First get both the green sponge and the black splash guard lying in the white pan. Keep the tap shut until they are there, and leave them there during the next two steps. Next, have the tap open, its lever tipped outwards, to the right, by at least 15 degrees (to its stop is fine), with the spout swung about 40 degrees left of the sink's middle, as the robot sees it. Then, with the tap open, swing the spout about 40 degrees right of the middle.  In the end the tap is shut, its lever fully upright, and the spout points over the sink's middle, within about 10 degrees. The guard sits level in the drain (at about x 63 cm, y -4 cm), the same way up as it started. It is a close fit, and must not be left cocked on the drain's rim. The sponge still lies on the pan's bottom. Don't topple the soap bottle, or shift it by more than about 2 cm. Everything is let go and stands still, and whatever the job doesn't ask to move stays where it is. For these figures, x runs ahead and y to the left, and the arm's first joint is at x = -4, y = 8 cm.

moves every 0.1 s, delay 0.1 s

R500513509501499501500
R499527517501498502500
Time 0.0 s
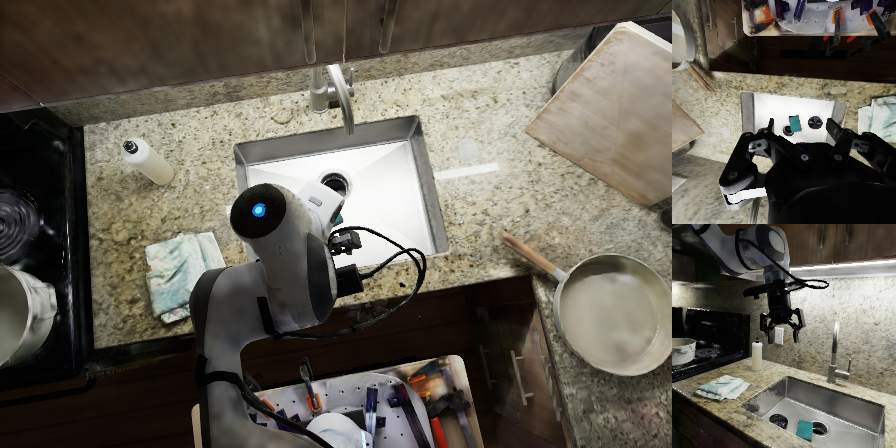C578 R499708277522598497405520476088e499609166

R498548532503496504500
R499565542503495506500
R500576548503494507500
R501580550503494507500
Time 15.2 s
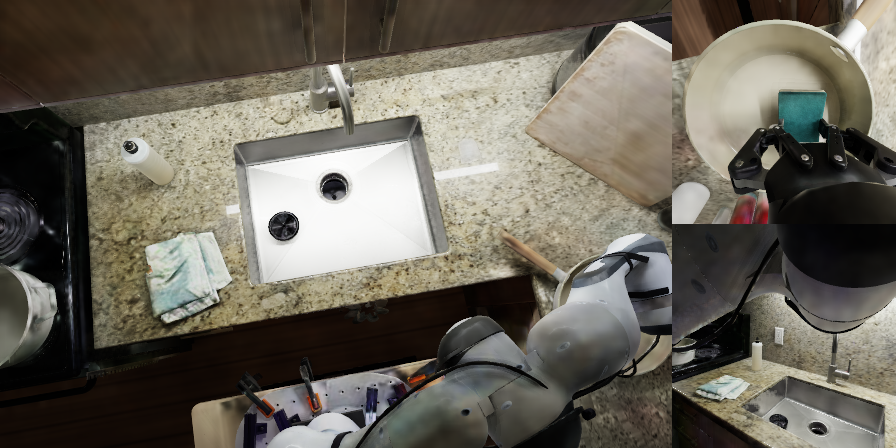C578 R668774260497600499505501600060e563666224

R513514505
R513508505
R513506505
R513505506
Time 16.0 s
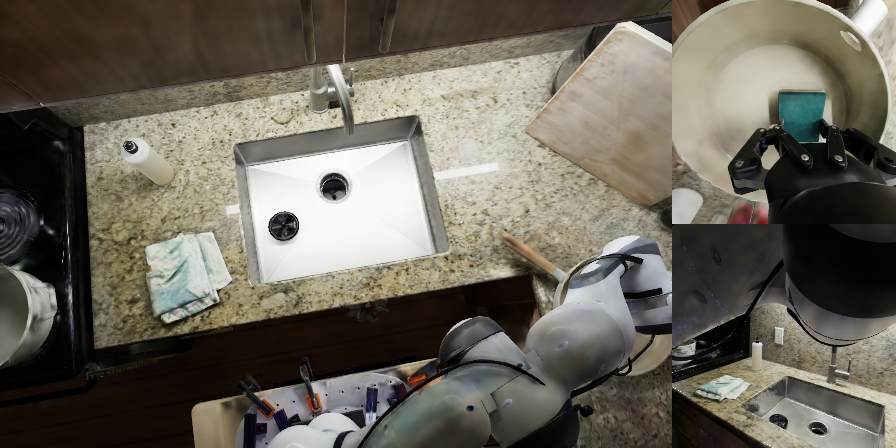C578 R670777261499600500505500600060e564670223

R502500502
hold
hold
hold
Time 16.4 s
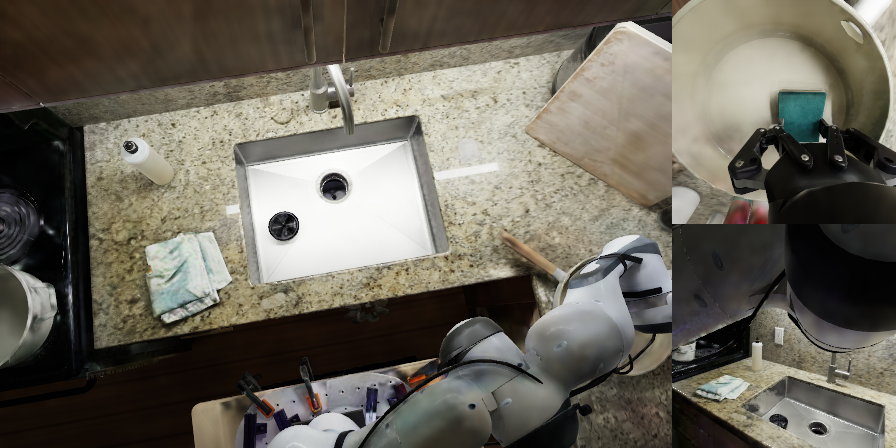C578 R672778261500600500504500600060e565671223

hold
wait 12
R498499499500500500523
R499498499500500500523
R499498499500500500523
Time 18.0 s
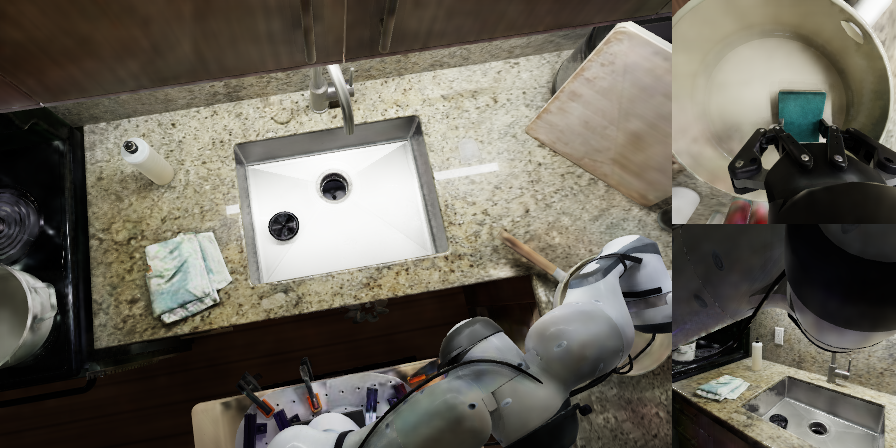C578 R671778261500600500505500600065e565671223

R499498500500500500517
R499498500500500500509
hold
hold
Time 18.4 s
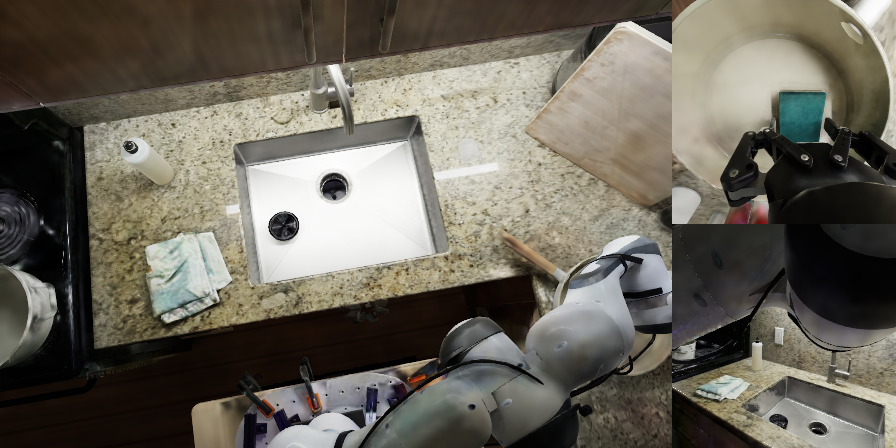C578 R671778261500600500505500600083e565671223

hold
hold
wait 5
R501484500
R501467500
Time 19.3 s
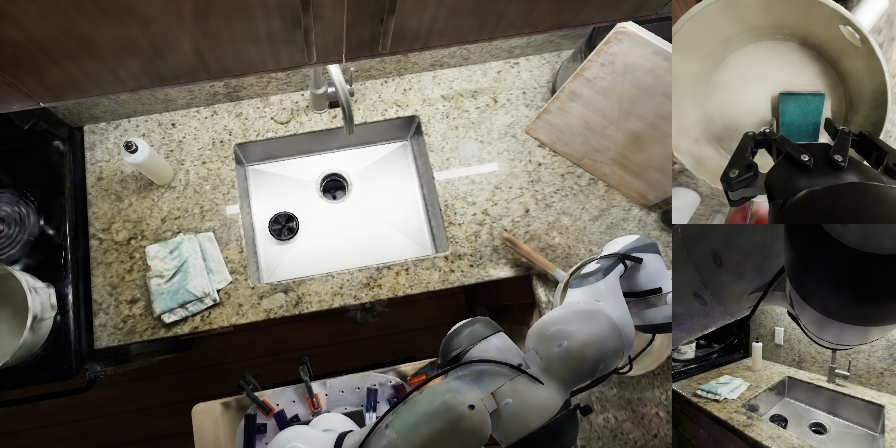C578 R671777261500600500505500600083e564670223

R492445501
R481428501499498501500
R455440505498489501500
R433457508498480500500
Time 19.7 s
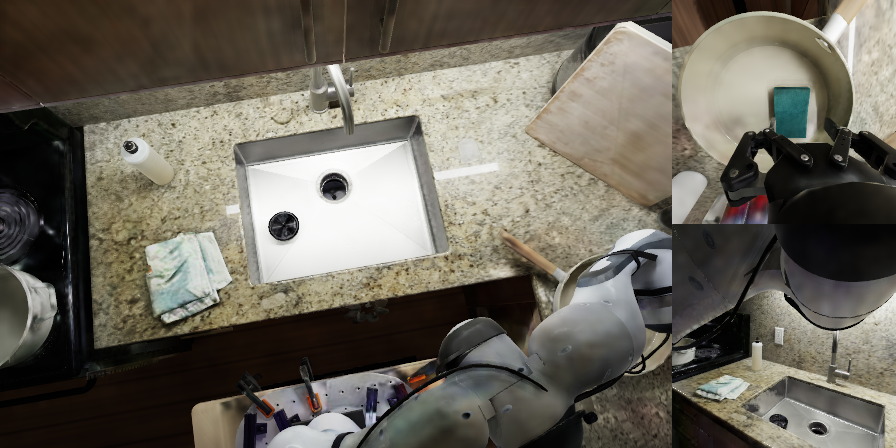C578 R671764264502600503503497600083e561662223

R414481510498475499500
R406498511499473498500
R402506510500473498500
R403506509500472498500
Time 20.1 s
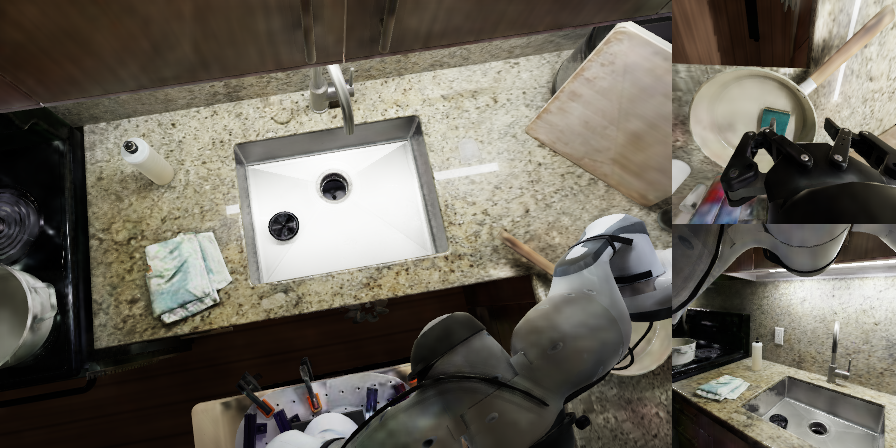C578 R646758273502600505476496597083e546642224

R407503508501472497500
R410499509502473496500
R414497510502473496500
R416497511502473496500
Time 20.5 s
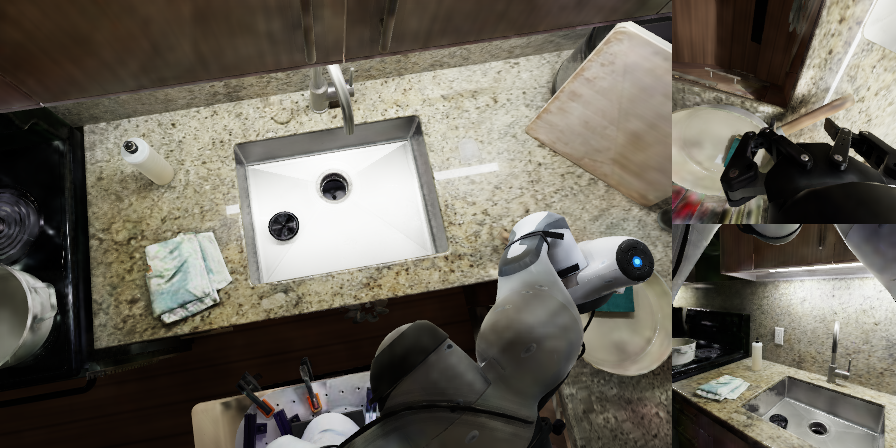C578 R617761279502600507450495586083e534630222

R419497513502473496500
R421498514502473495500
R423498516503473495500
R425498517503473495500
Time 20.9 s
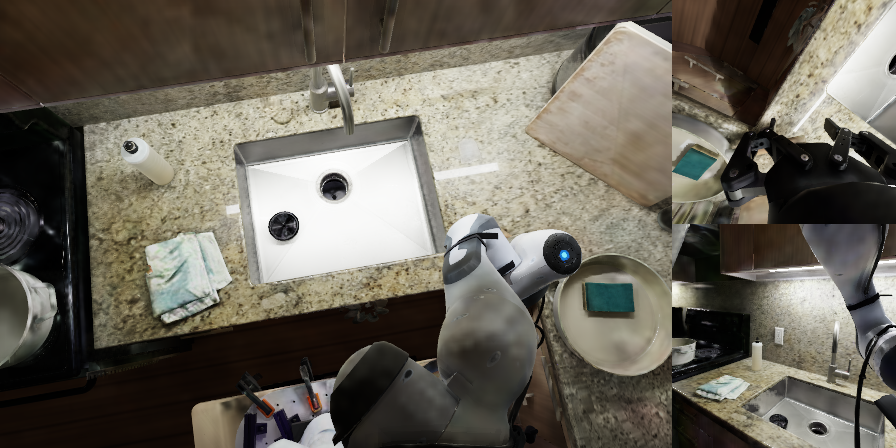C578 R593762284501600510430494571083e525623218

R426498518503473495500
R428499520503474495500
R428499522503474496500
R429500524504474496500
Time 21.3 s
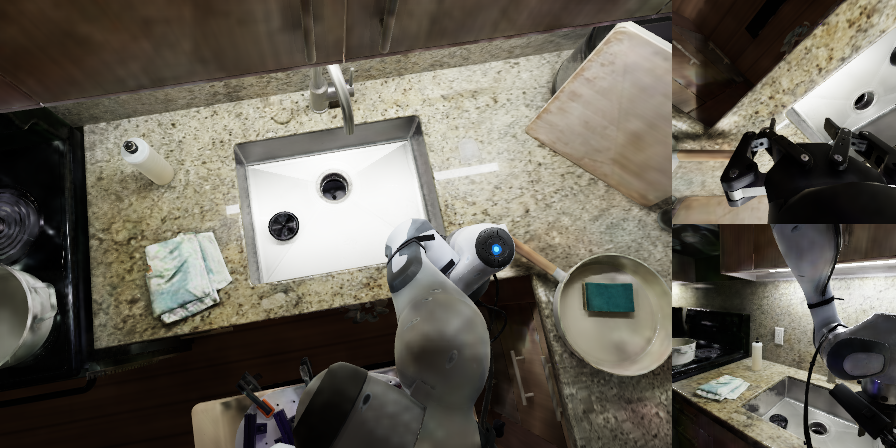C578 R562764290501599513411495545083e516619215

R429500525504474496500
R429500526504474496500
R429503528504474496500
R429505530504473496500
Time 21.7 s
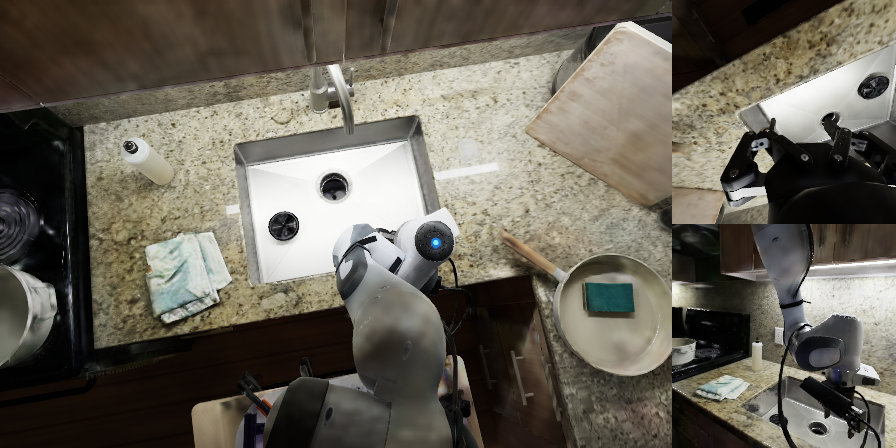C578 R537766296499599516402496518083e510618216

R430512531504473496500
R430518532504473496500
R432528533503480497500
R433537535502487498500
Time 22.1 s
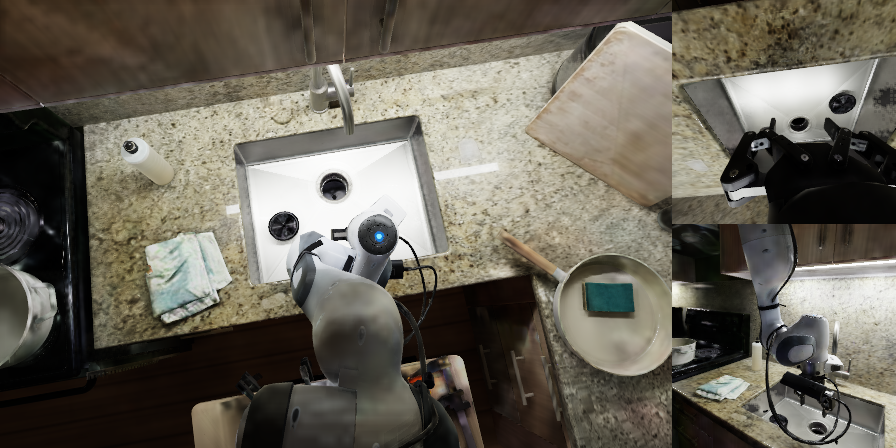C578 R512769301497598519401499489083e504620220

R434546537502494499500
R436552541
R439559543
R442565544501503499500
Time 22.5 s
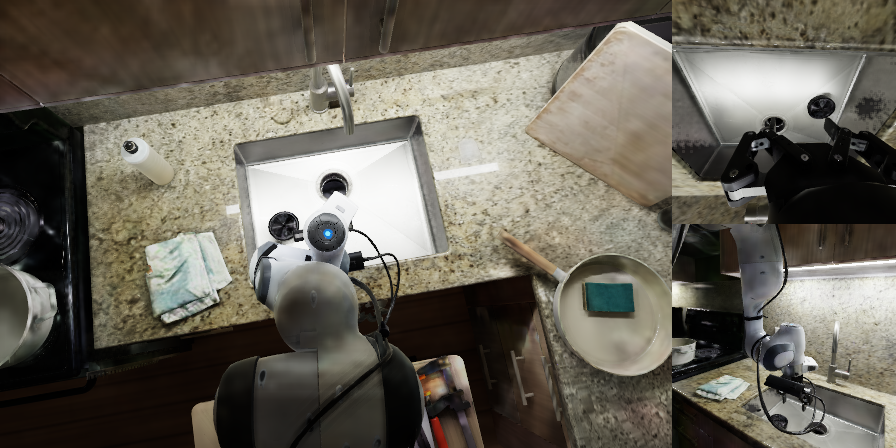C578 R489780305496598519402499481083e496627229

R454560542501504499500
R464554540501504499500
R483538535502504499500
R496524531502505500500
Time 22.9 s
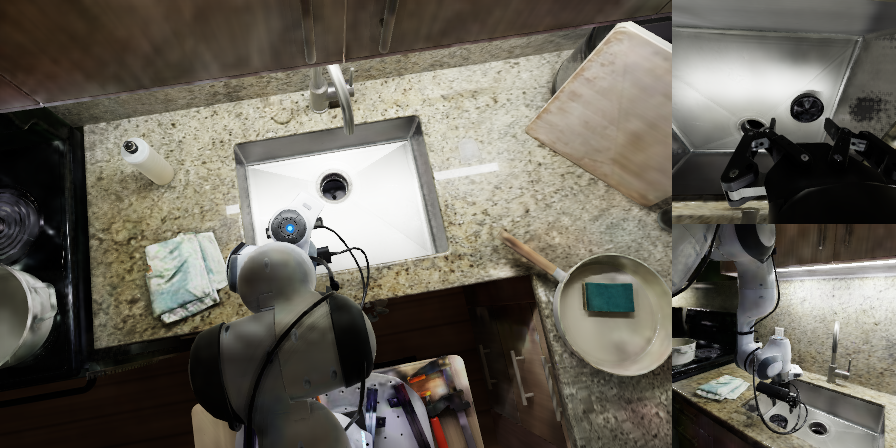C578 R475792309496598519402500480083e487637239

R505514527502505500500
R507508524501505500500
R506506522501504500500
R505507520501504500500
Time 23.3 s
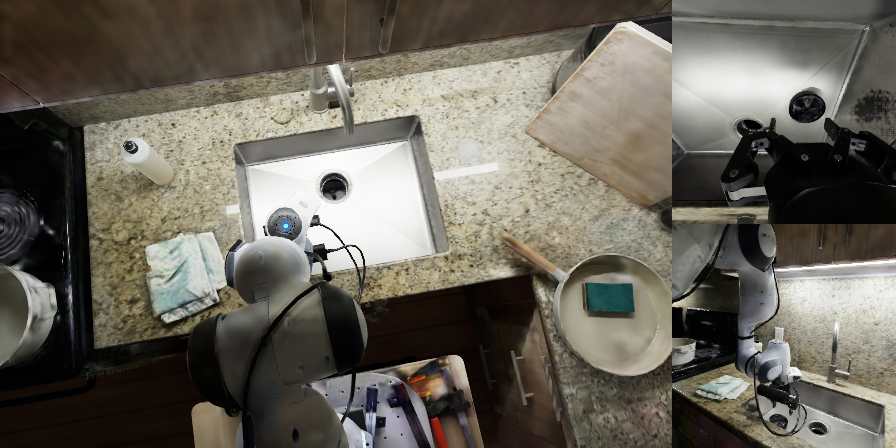C578 R474795312496598519402500481083e485641242

R503507517501503500500
R501506513
R500503509
R499500505
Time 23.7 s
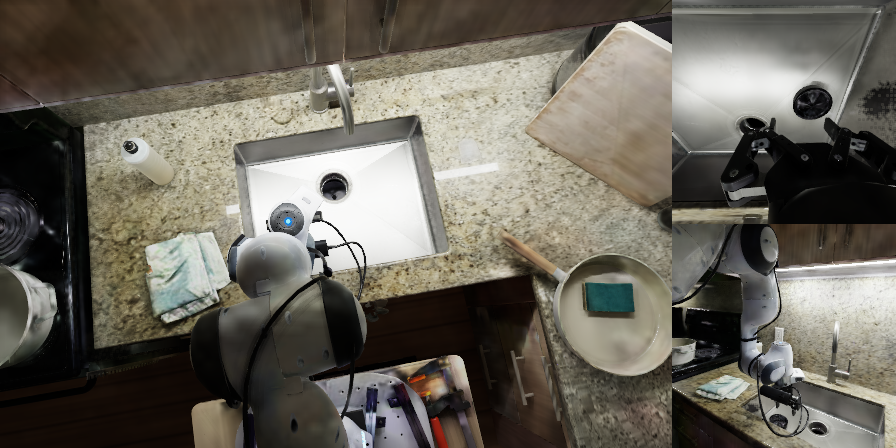C578 R475797316497598521401500484083e485643243

R499498501
R499498499
R500498497
R500498497
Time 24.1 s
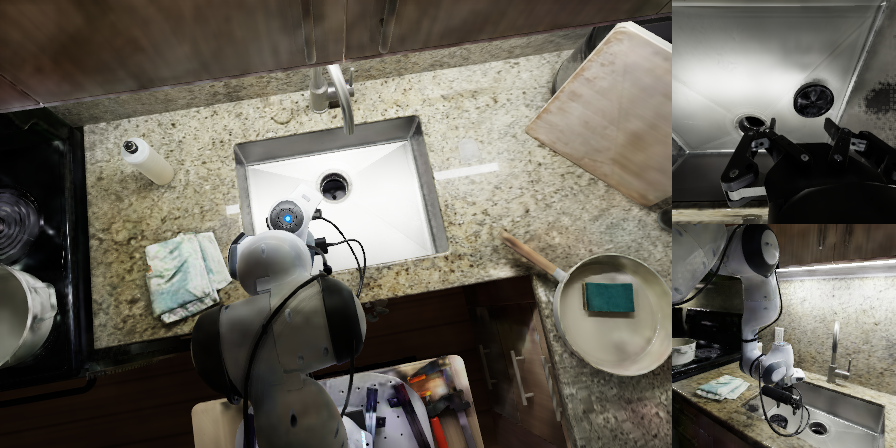C578 R475798317497598521401500484083e485644244

R500498497
R501497498
R501497498
R501497498
R500497498
R500497498
R500497498
R500498498
R500498497
R500499497
R500500498
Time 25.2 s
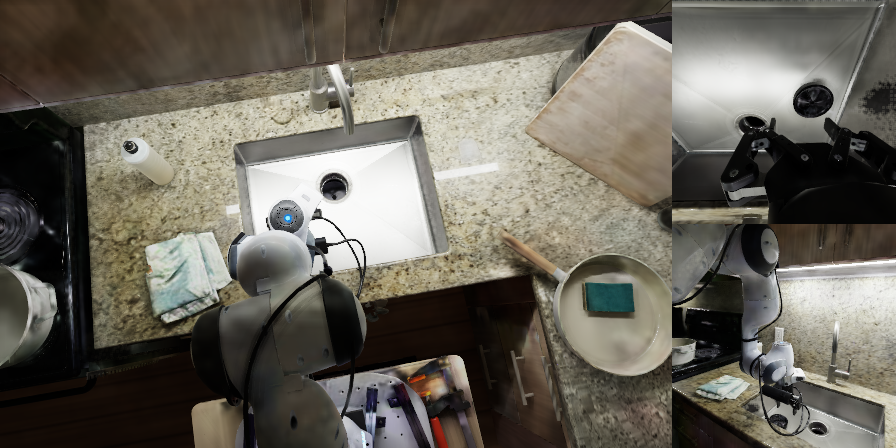C578 R475797317497598520401500484083e485643244

hold
hold
hold
hold
R499513501500500500460
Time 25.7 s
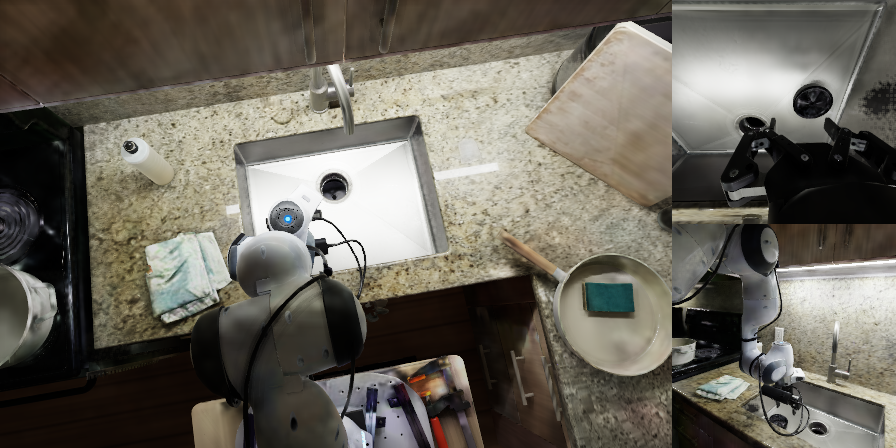C578 R475797316497598520401500484083e485643244

R499523501500500500460
R499532501500500500460
R499530503500500500462
R498530507502501500471
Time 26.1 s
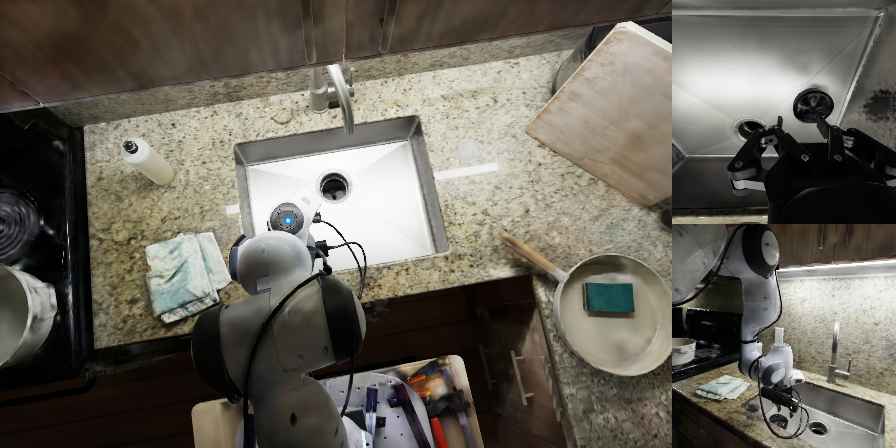C578 R476800314497598518401501483058e485645244

R497528511503501501480
R496527512503501501489
R496522512
R495520512
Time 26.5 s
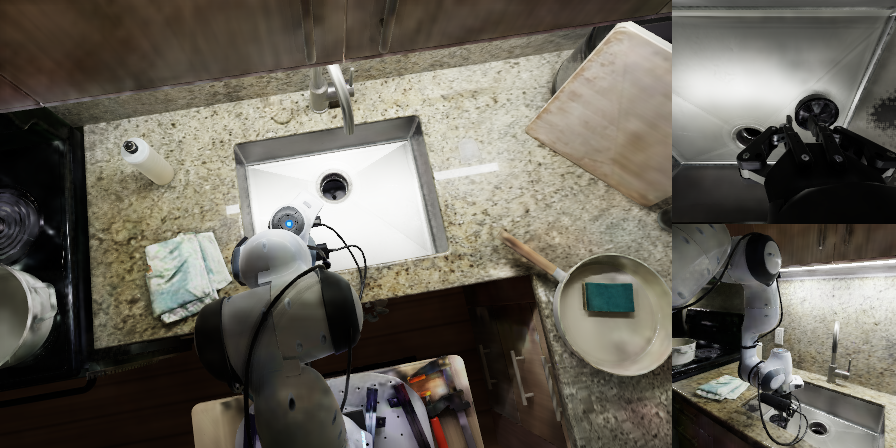C578 R476806313498598518401501483033e484649247

R496519512
R496519511
R496520511
R496521510
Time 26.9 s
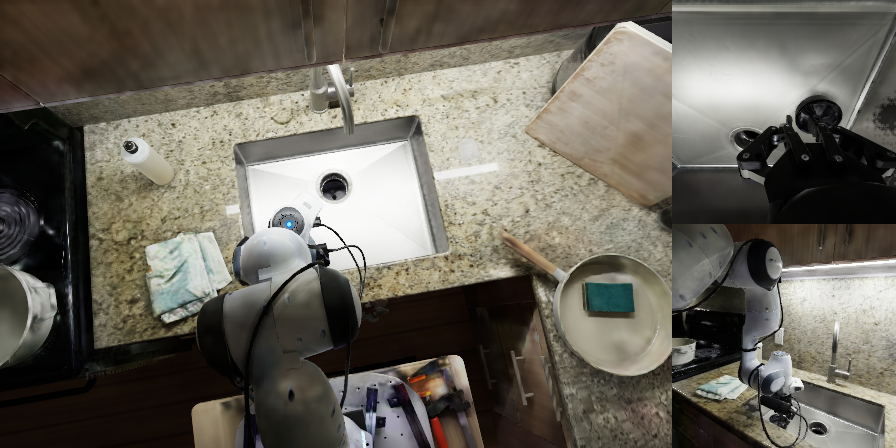C578 R476809314498598518401501483033e484652248

R496519510
R496516510503501502500
R496513510503501502500
R496511510
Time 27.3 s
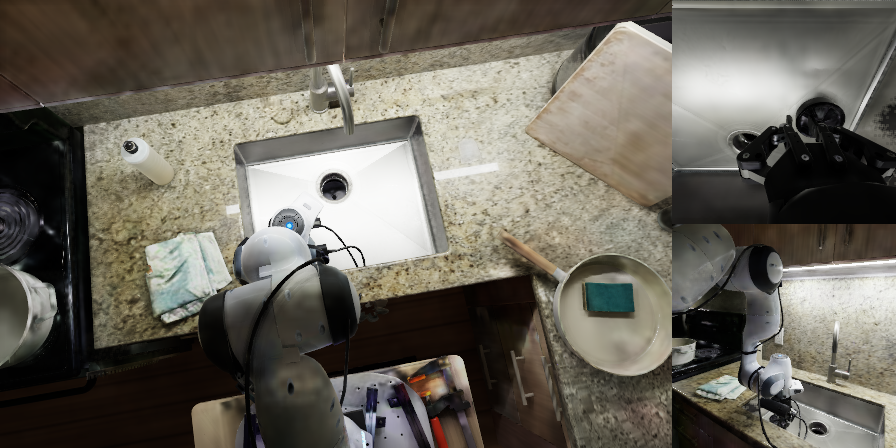C578 R476811314498598518401501483033e484653249

R497509510
R497509510
R498509508
R499508506
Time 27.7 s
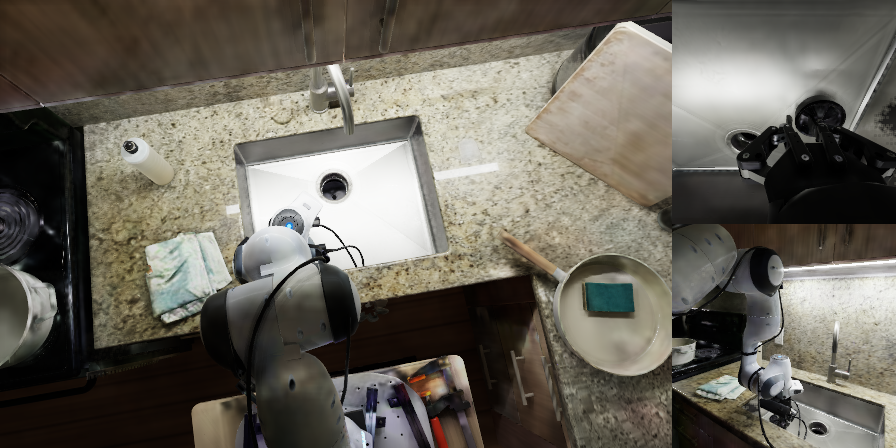C578 R475812315497598520401501484033e484655250

R500505503
R500501502
hold
R499497499
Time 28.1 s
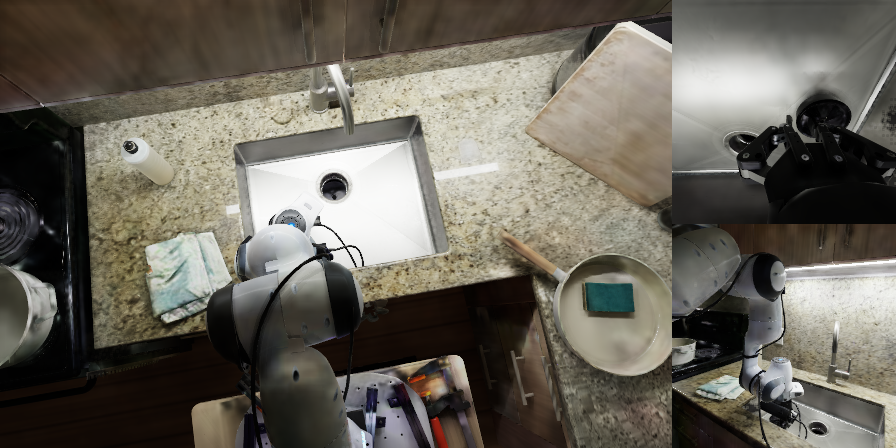C578 R475814316497598521401500485033e485657251

R500497498
R500497498
R501497498
R501498498
R501498498
R501498498
R501498498
R501498498
R501498498
R501498498
R501498498
R501498498
R501499498
hold
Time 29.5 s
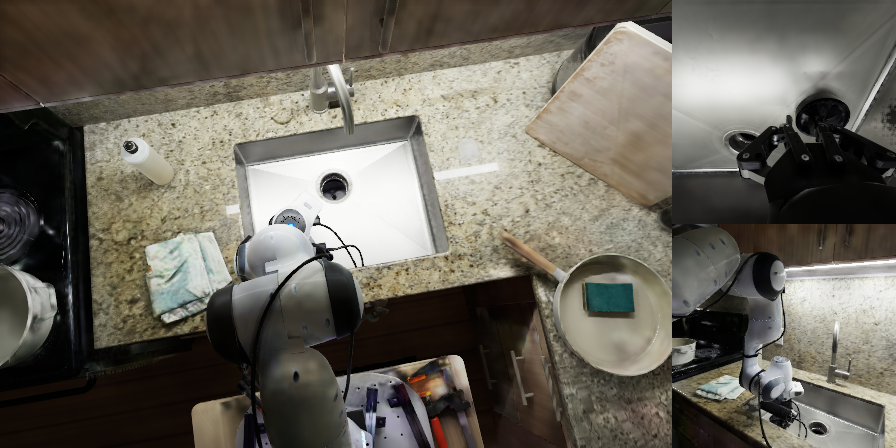C578 R475814317497598521401500485033e485657251

hold
hold
hold
hold
R500500500499500499467
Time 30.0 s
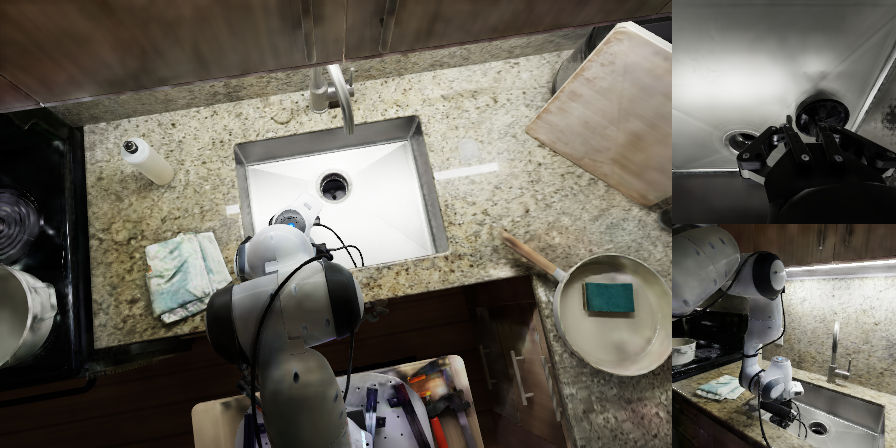C578 R475813316497598521401500484033e485657251

R500499500499500499467
R500499500499500499469
R499499501500500500478
R499500501500500500487
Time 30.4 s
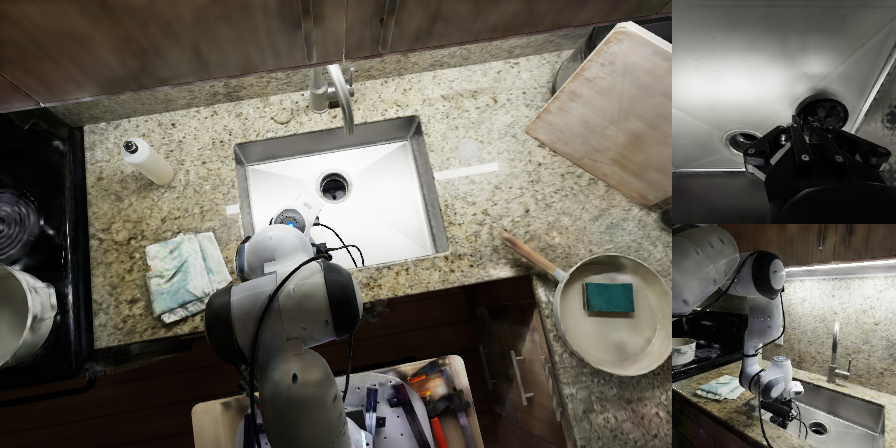C578 R475813316497598520401500484007e485656251

R500501500500500500493
R500501500500500500493
R500500500500500500493
hold
R501484500
R502467499
R516445493500507500493
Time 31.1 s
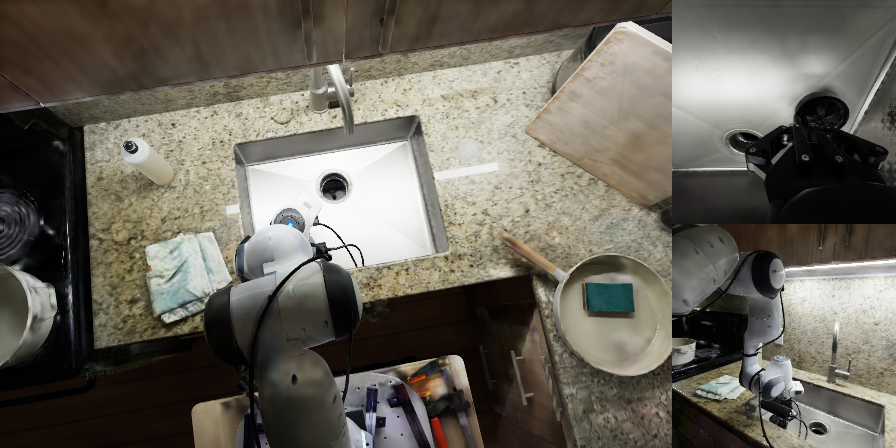C578 R475811317497598520401500484007e485653249

R529428485500513500493
R541419475499520500493
R547417468499523501493
R549419464499525501493
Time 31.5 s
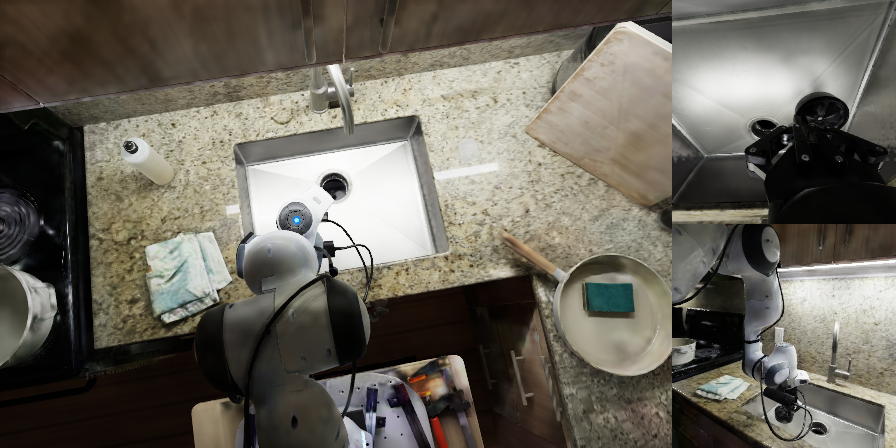C578 R484795316500598521400502494007e486641242

R550422462500526502493
R553428460500527502493
R555434459500527502493
R560445458501527502493
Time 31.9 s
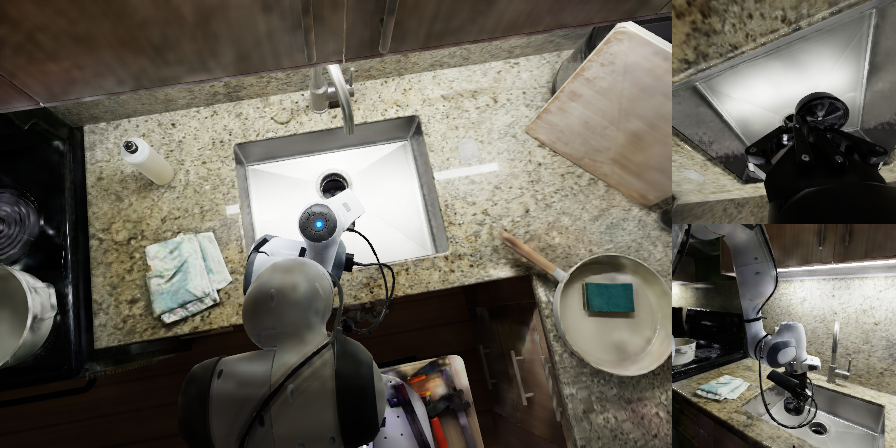C578 R505771306507598519403503523007e490623223

R563453458501527502493
R567465458501526502493
R570473459501525503493
R572480461502525503493
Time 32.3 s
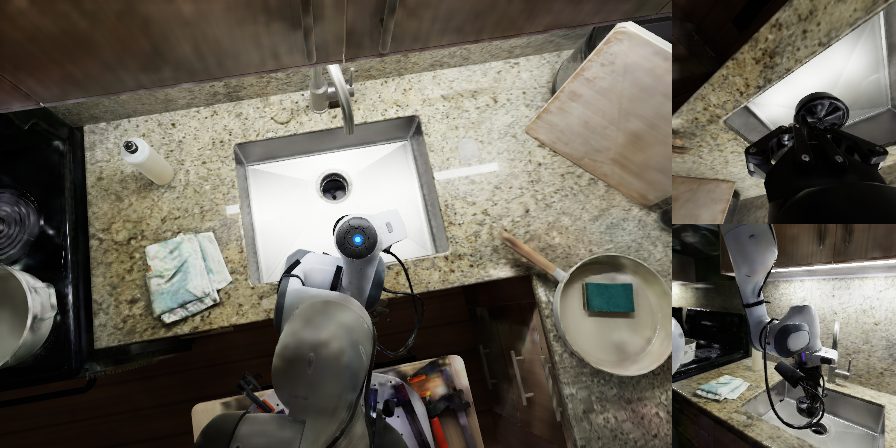C578 R524760295512598517411503545007e496615210

R573484463503524502493
R575486465503524501493
R578486467503524501493
R580486468502524500493
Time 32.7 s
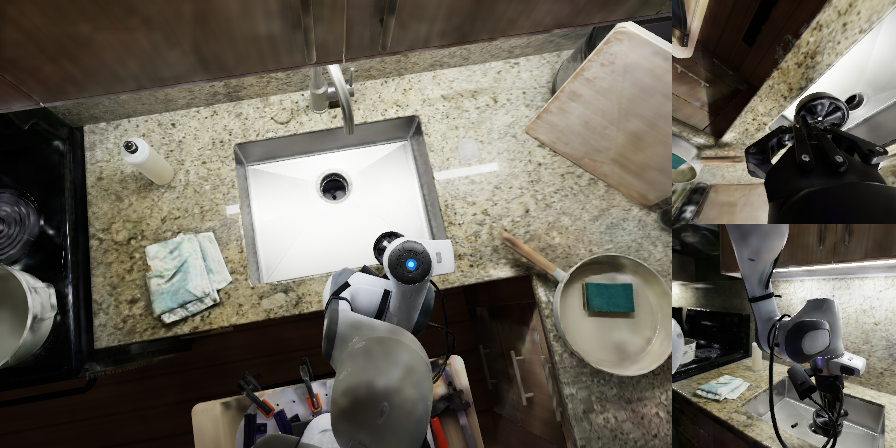C578 R550757280514598513426502568007e505612201

R582486470502524500493
R584485471502524499493
R588484473502524498493
R590484474502523498493
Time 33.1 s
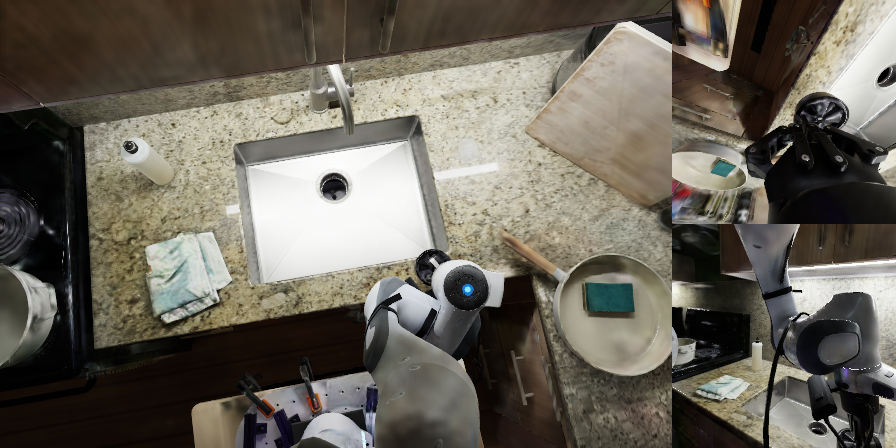C578 R572754267515598510446500584007e510611198

R594485473501523497493
R596487471500522497493
R598489471498522496493
R597492472498522496493
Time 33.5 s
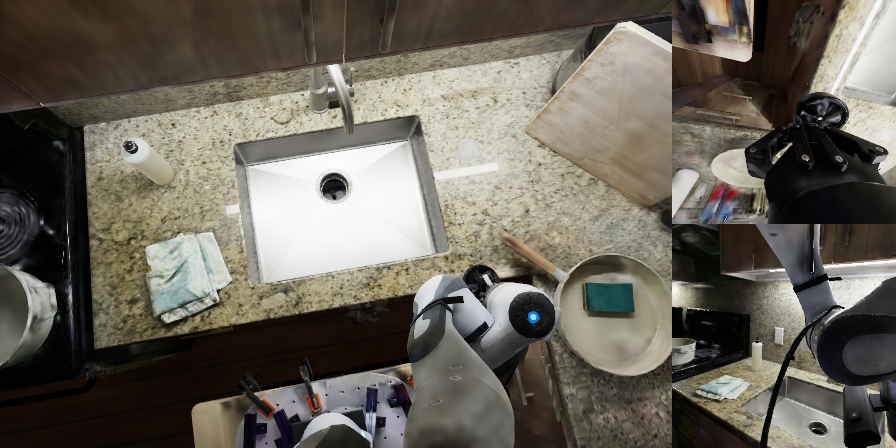C578 R596750255516598509468497595007e513613201

R597495473497522496493
R597499473497522497493
R598503472496521497493
R599509472496521497493
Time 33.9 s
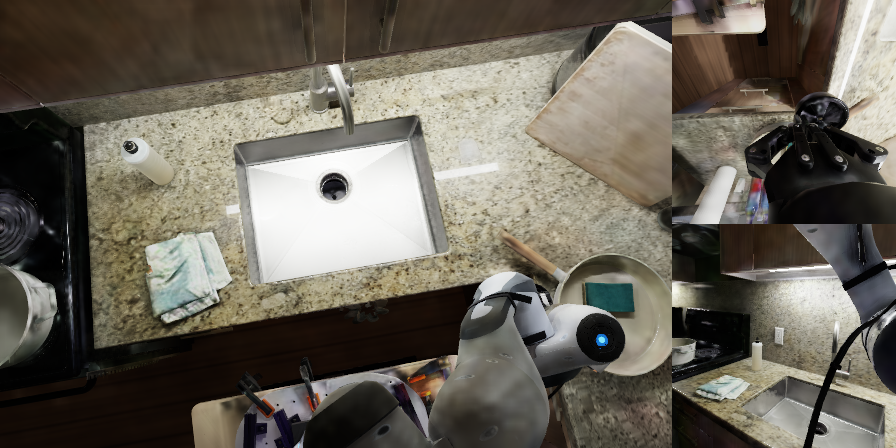C578 R621747244518598504492497600007e519618210

R599514472497521498493
R599520473497522498493
R599525473497522499493
R586526479498519499493
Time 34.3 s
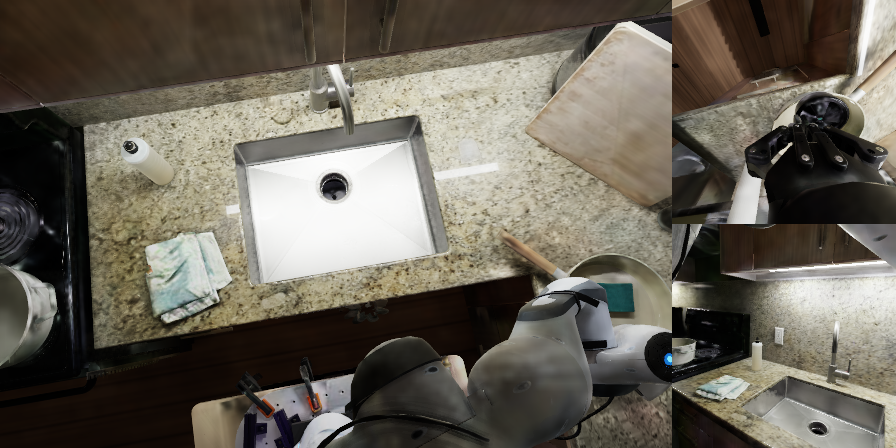C578 R642748233519598499512499599007e529625218

R574527486498516499493
R551522498499510499493
R533517506500506499493
R520512511501503499493
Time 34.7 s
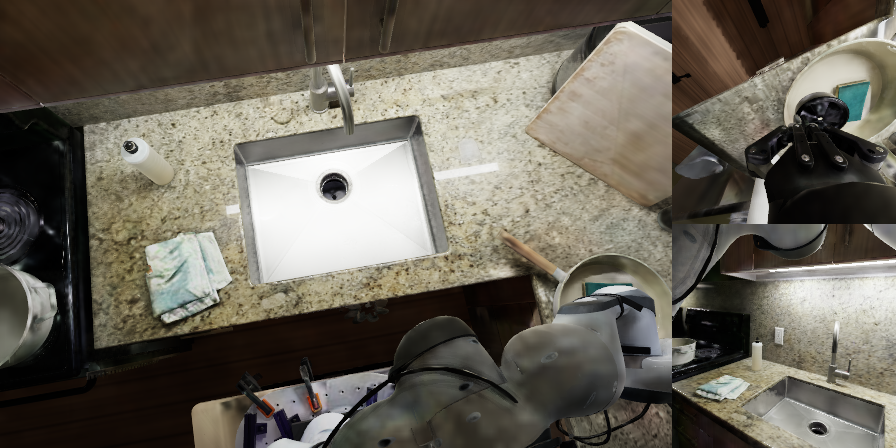C578 R659753225519598493527501596007e541636223

R514509512
R511507511
R511507509
R509507506
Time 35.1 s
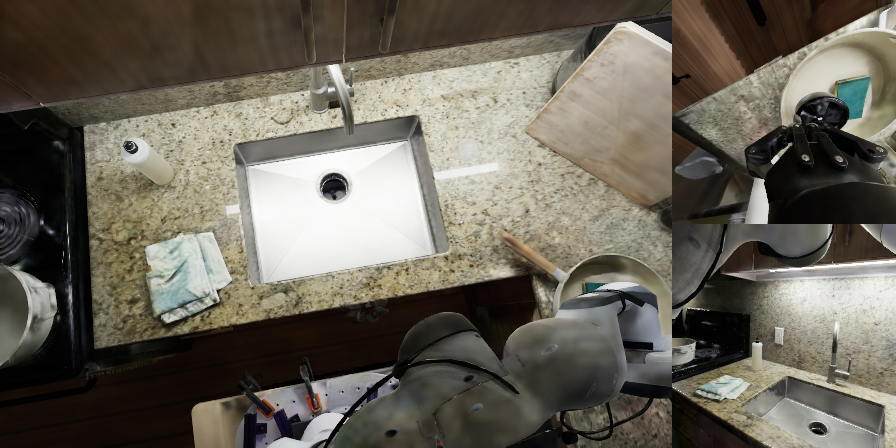C578 R662754227519598494528501596007e543639225

R507506503
R504504501
R502501501
hold
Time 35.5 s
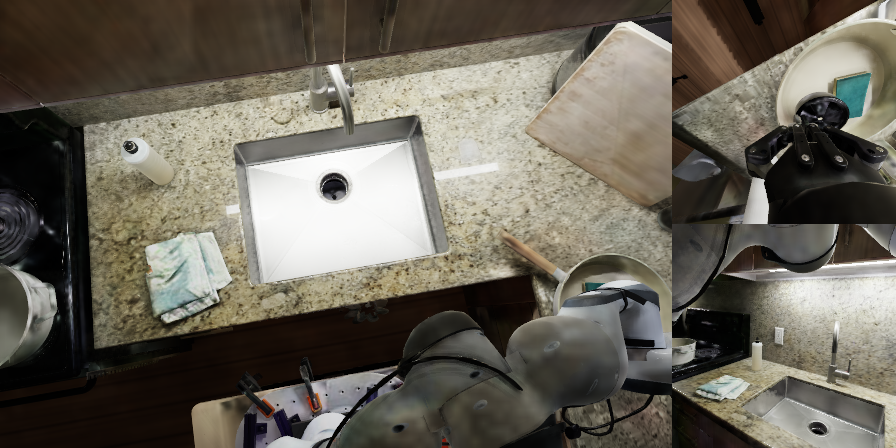C578 R664756228519598494529500596007e545641225

R499498500
R498498500
R498499499
R498499499
R498499499
R498499499
R498499499
R498499499
R498499499
R498499499
R498499500
R498499500
R498499500
R498499500
R497507500
R497516501
R497527501
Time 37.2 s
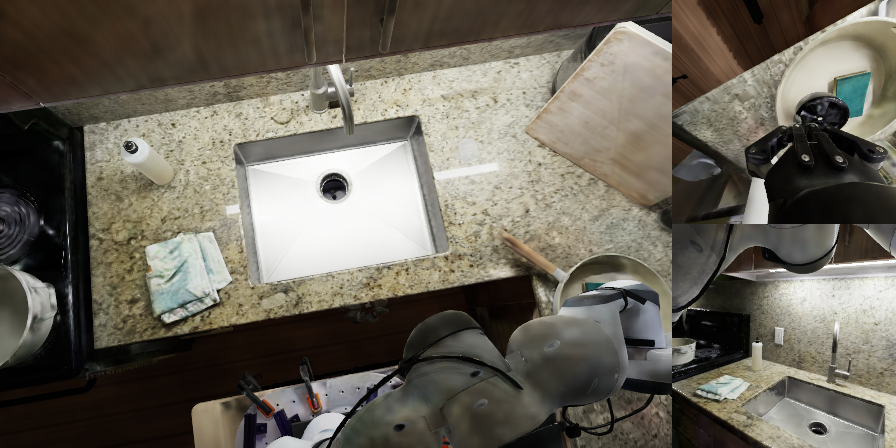C578 R663757228519598494529500596007e545641225

R499535502
R504537500
R507538498498499497493
R509531497498499497493
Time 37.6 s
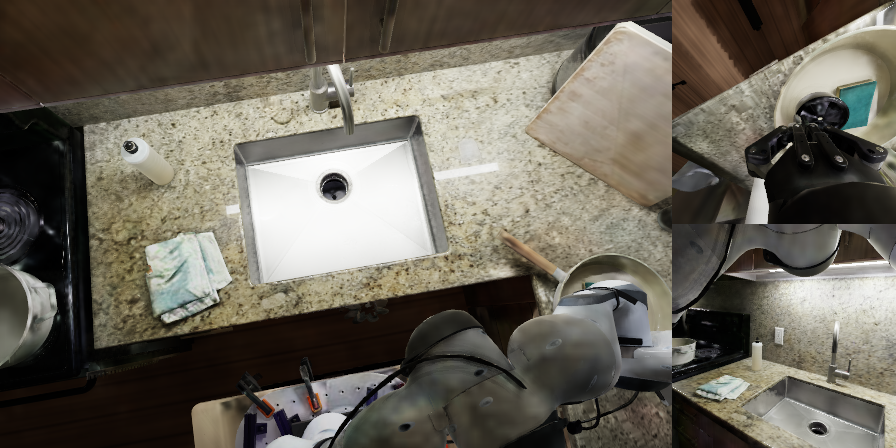C578 R661764229517598495530499595007e546643226

R510525498498498497493
R510516499498498497493
R511510500499498497493
R511507500499498497493
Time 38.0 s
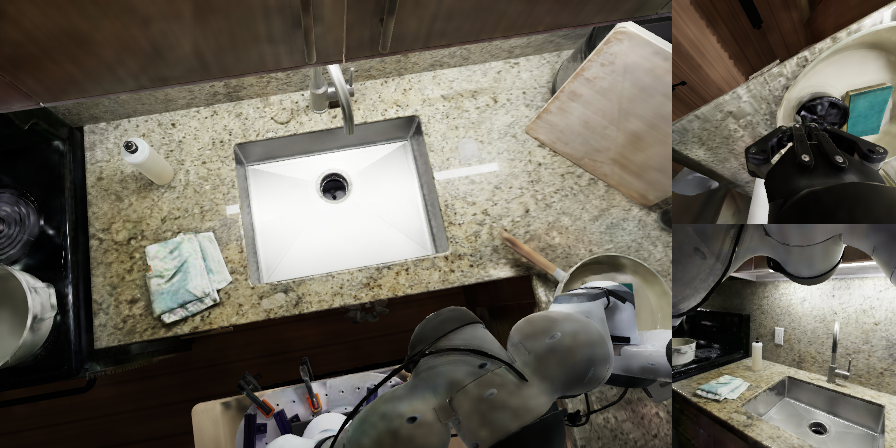C578 R660769229517598494531500595007e548646227

R511506500499498497493
R511506500499498498493
R510506500499498498493
R510506500499498498493
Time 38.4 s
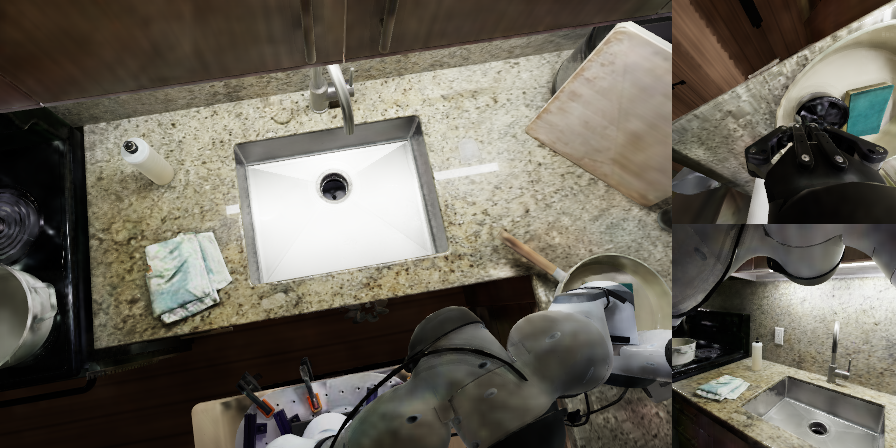C578 R661769228518598494530500595007e548646227

R508506500
R506504501
R503502501
hold
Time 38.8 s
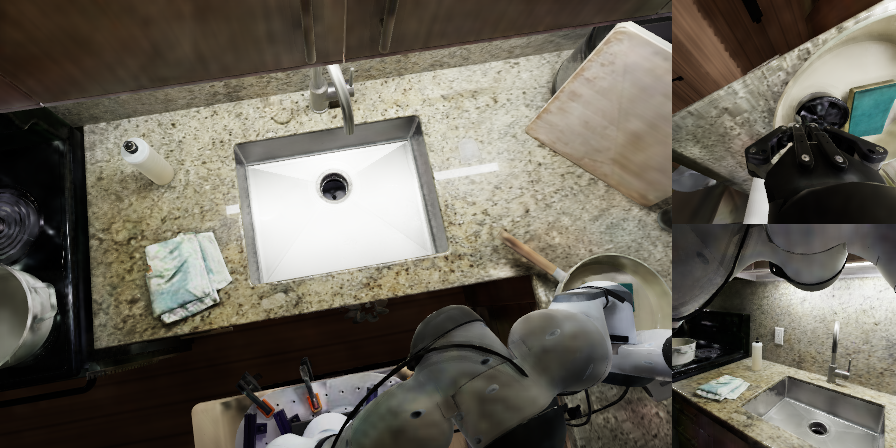C578 R663771228520598494529500596007e549648227

R500498501
R499498500
R498498500
R498499499
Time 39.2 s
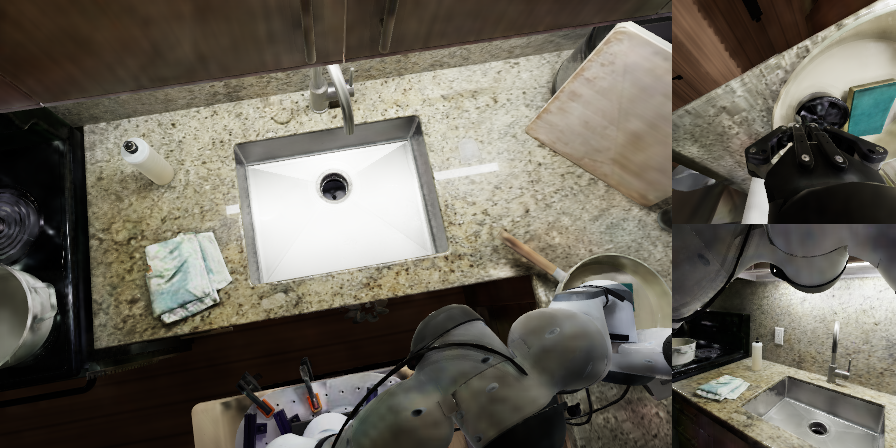C578 R664771229520598494529500596007e550649228

R498499499
R498499500
R498499500
R498499500
R498499500
R498499500
R498499500
R498499500
R498499500
R498499500
R498498500500500500525
R498498500500500500525
R498498500500500500524
R497498500500500500515
